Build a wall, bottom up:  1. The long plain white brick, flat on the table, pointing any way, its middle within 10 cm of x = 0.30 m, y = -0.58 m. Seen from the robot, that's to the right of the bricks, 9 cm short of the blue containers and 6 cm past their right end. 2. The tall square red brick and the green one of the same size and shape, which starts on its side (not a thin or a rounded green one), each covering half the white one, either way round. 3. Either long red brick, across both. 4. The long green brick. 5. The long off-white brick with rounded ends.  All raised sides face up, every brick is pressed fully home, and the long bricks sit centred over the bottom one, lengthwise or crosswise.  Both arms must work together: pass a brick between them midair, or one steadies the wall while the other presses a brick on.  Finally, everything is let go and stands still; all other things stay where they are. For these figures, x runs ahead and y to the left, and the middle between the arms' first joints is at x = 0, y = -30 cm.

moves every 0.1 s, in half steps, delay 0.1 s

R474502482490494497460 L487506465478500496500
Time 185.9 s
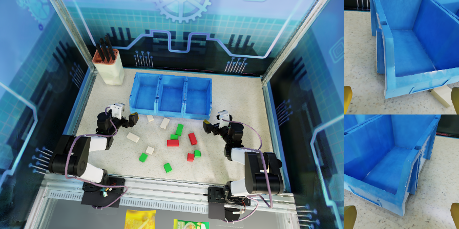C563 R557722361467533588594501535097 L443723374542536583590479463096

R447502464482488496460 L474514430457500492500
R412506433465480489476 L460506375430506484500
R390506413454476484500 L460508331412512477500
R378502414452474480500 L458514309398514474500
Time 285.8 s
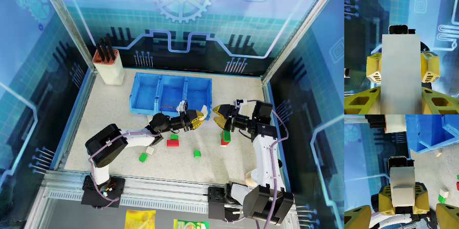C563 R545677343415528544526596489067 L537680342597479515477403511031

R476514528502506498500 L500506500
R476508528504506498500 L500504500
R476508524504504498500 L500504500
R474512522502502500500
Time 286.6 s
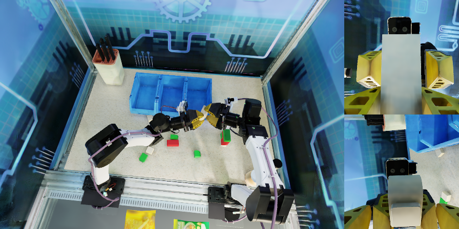C563 R538679346415528544526596489067 L537680342597480515478403511031

R499510514
R499510514
R499510512
R499508510
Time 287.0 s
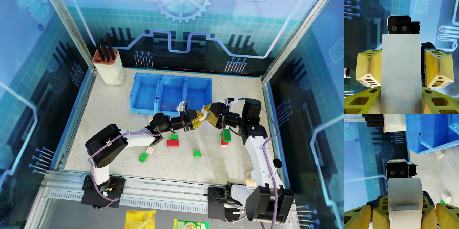C563 R538679346415528545526596490067 L537680342597480515478403511031

R501508508
R500506504
hold
hold
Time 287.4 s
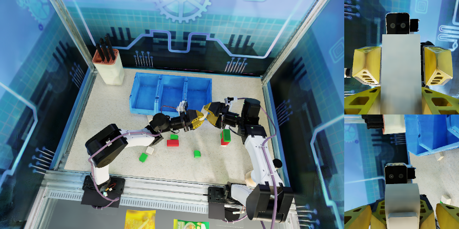C563 R538680347416528545526596489067 L537680342597480515478403511031

R500500498500500500460
R500500498500500500460
R500500498500500500460
R500500498500500500469
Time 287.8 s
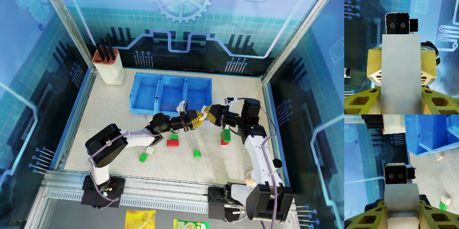C563 R538680347416528545526596489031 L537680342597480515478403511031

R500500498500500500469
R500500498500500500470
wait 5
L500500500500500500517
L500500500500500500517
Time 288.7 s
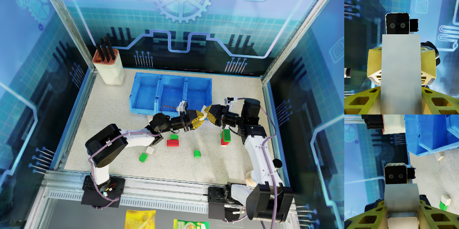C563 R538680347416528545526596489031 L537680342597480515478403511031

L500500500500500500515
R500496500
R500494500
R500494500
R500494500 L473512494504502502500
R500494500 L445524487506504505500
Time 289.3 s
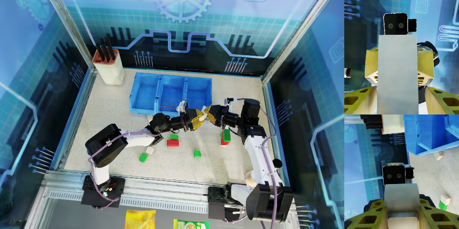C563 R538681347416529545526596488031 L537681342597480515478403511046

R521492488500498498490 L436552481524504526500
R544488476500498496490 L440562483544504543500
R564518455489486461490 L473574484557506559500
R577548441480474427490 L495584482564506571500
